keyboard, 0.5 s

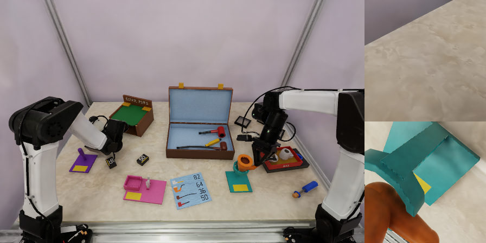R 284 537 402, -27 86 -44, 74 48 48, 13. L -385 603 597, -68 37 64, 69 0 73, 44. Camera 638, 1 65 76, 100 -1 0

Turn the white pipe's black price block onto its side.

R> f25 s1 x13 L> d1 f1 x44
